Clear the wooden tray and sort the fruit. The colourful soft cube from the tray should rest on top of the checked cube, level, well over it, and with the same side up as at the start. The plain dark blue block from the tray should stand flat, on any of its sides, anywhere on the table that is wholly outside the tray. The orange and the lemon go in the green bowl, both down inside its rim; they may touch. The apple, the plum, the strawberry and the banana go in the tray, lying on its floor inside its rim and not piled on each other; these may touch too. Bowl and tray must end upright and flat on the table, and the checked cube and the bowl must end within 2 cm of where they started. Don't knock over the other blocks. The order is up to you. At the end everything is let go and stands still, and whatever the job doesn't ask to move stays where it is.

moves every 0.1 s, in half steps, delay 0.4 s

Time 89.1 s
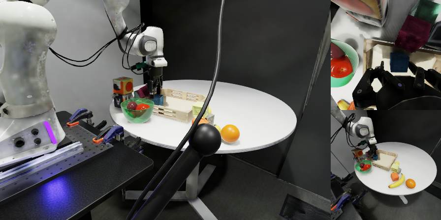C523 R486599523500600498537502593074e429456456

R515524519
R515520519
R513518517
R513516515
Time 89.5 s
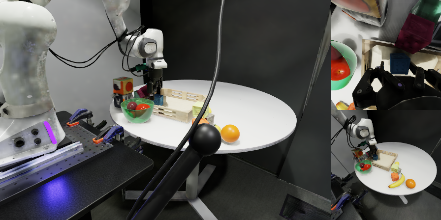C523 R486601523500600498538502593074e429458457

R509514509
R504508506
hold
hold
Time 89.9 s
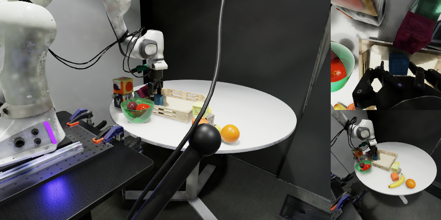C523 R487603524500600499538501593074e430459457

R498496498
R498496498
R498496496
R498496496
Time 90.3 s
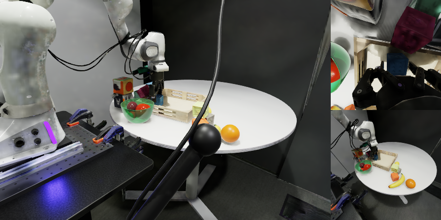C523 R488605525500600500537500593074e431461458

R498496496
R498496496
R498496496
R498496496
R498496496
R498496496
R498496496
R498496496
R498496496
R498498496
R498500496
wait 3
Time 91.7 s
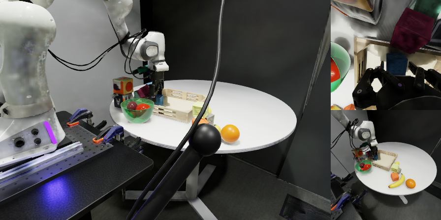C523 R488604525500600500537500593074e431461458

hold
hold
R500500500500500500460
R500500500500500500460
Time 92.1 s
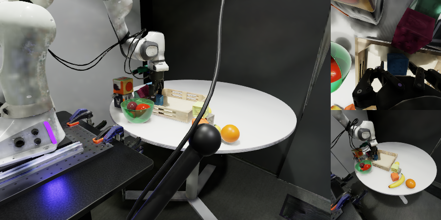C523 R488604525500600500537500593074e431461458

R500500500500500500460
R500500500500500500460
R500500500500500500460
R500502500500500500460
R500502500500500500460
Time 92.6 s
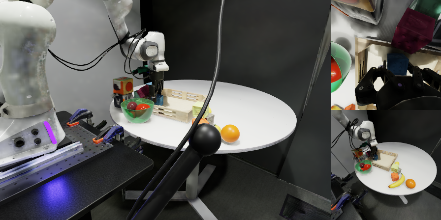C523 R488604525500600500537500593056e431461458

R502502502500500500460
R502476502
R502450500
R505412484
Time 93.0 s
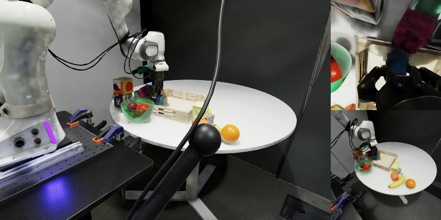C523 R488604525500600500537500593048e431460458

R505382464
R507390433498504500490
R509410411498508500490
R508434397496510500490
R504462417496508500490
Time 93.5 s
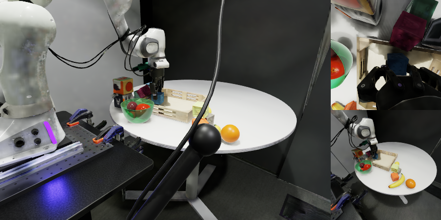C523 R489598525500600501537499593048e430457456

R504472419496508500490
R508476417498508500490
R515476407498508498490
R517478427500506498490
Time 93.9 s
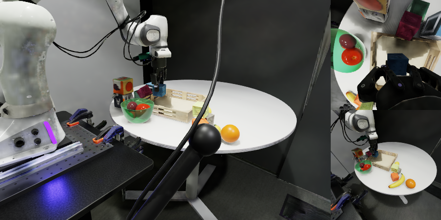C523 R491586515500600501542499591048e428447447

R520474424502506496490
R520472422502508496490
R524472412502508496490
R521474430502506496490
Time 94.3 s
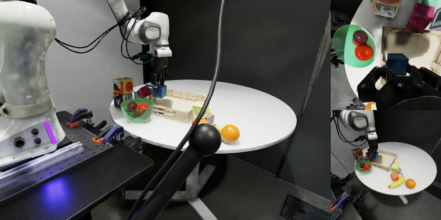C523 R492584503498600499546501589048e427443442

R521474428502506496490
R522474424500508496490
R526472414500510496490
R523476432500506496490
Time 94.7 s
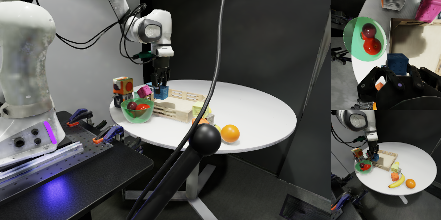C523 R494581492498600500550501586048e426439436

R525490430502508496490
R525506428502508494490
R526518418502510494490
R525544432502508496490
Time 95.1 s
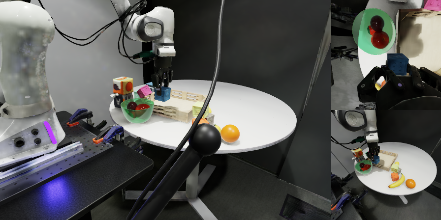C523 R496580481498600499555502584048e426436431

R522562450
R522576470
R521568486
R520568499
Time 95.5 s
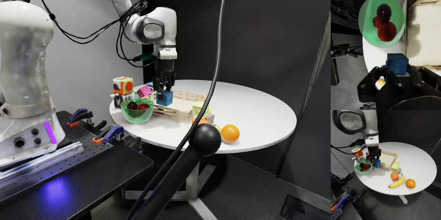C523 R498581469498600499559502581048e427435428

R521560506
R521554510
R525546512
R527540514
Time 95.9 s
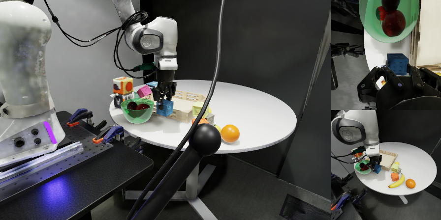C523 R498590463498600500560501580048e431437430

R529534514
R527530516
R527528514
R525528514
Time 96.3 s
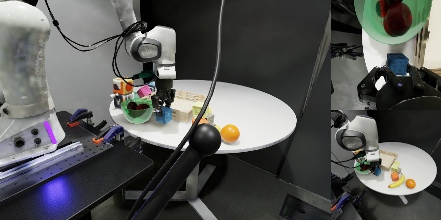C523 R497597462498600500560502580048e434441434

R525528514
R525524514
R525518514
R525512514
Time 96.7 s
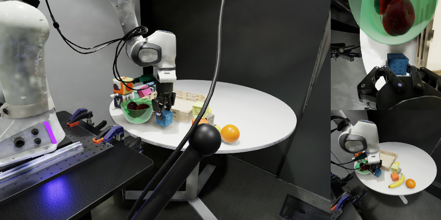C523 R498601462498600499560502580048e436443436

R523508514
R523508514
R519508513
R513506507
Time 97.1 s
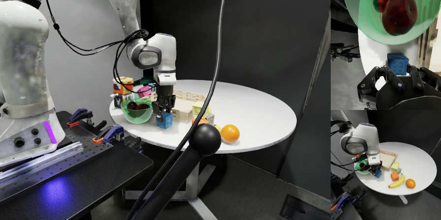C523 R498603462498600499560502580048e438445437

R506504504
hold
hold
hold
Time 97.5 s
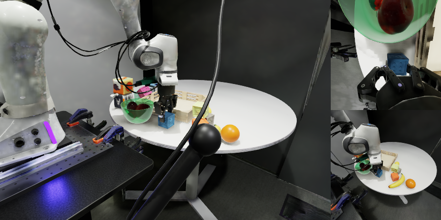C523 R500604463499600500560500580048e439446437

hold
hold
hold
hold
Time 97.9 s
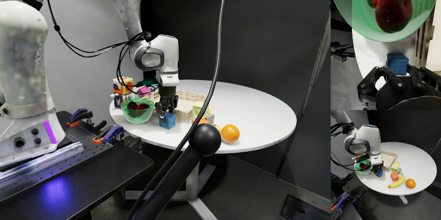C523 R501604464499600500560500580048e440447438

hold
hold
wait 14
R500500500498500500521
R500500500498500500521
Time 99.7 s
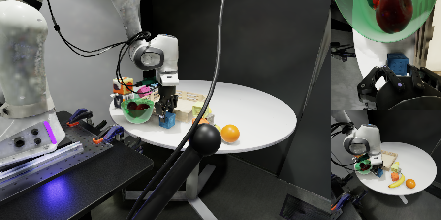C523 R501604464499600500560500580048e440446437

R500500500498500500521
R500500500500500500514
R500474500500500500505
R500448500
R479412510
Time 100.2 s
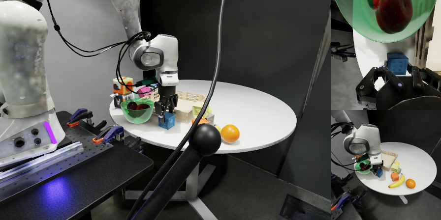C523 R501604464499600500560500580060e439446437

R455384521
R428398533500508502500
R409422541500514502500
R401450539498520502500
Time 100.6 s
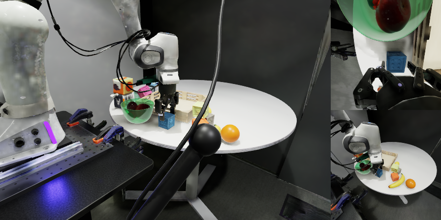C523 R501601464500600500559499580069e437444436

R426476524498516502500
R432486523498514502500
R436490525498514500500
R430488533498516500500
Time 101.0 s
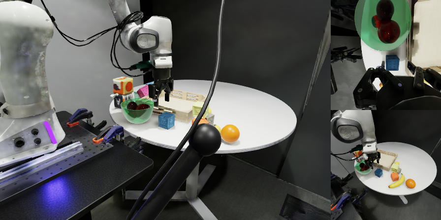C523 R493587470500600501562499578069e427436431

R444488528498512498500
R442488532498514498500
R444488532500514498500
R446488532500514498500
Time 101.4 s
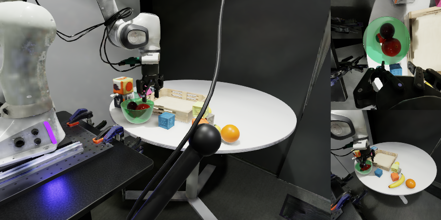C523 R482585475499600501567500574069e421433429

R450488530500512498500
R466490523500508498500
R471490518500508498500
R479492516500508498500
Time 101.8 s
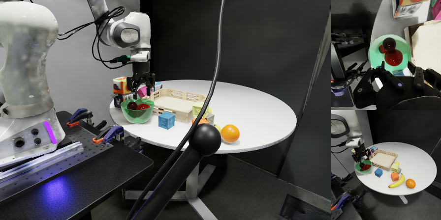C523 R472584480499600500572501570069e418432428

R481492515500506498500
R483492515
R483494515500504498500
R483494513
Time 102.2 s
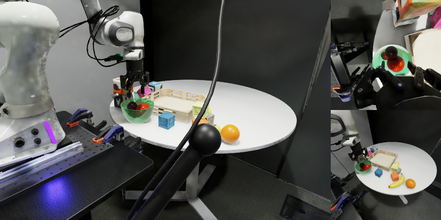C523 R465584484499600500574501567069e415431427

R483494513500506498500
R485494513
R491494511
R497494508
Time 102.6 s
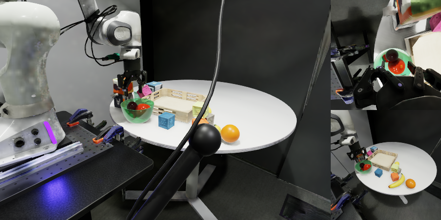C523 R462583485499600500576501565069e414431427

R500494506
R502496504
R500496504
R500498504
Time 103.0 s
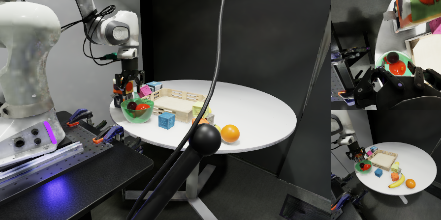C523 R460583486499600500577501564069e413431427

hold
hold
R504500498
R506500498
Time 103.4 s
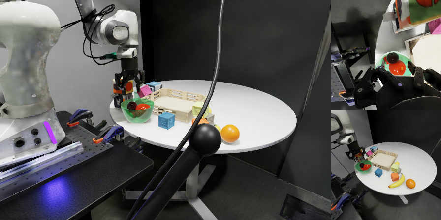C523 R460582487500600500577501564069e413430427

R504500500
hold
hold
hold
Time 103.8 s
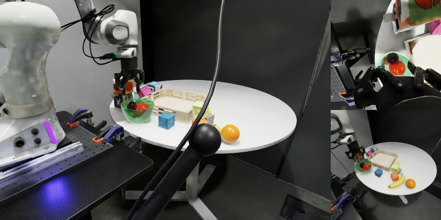C523 R459582487500600500577500563069e413430427

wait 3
R504504494500486500500
R505510488500474500500
R505532486500472500500
R505552484500476500500
R503552488500486500500
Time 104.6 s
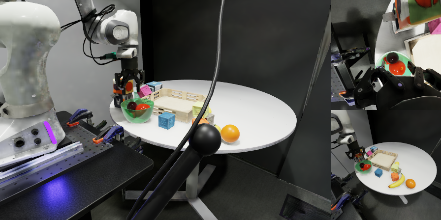C523 R460582487500600500577500564069e413430427

R501558492500492500500
R502560496
R502548498
R504548500
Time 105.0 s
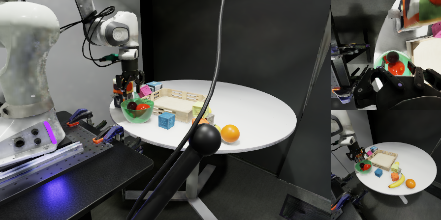C523 R460584486500600500570500572069e414431428

R506544502
R506542504
R506536504
R506534504
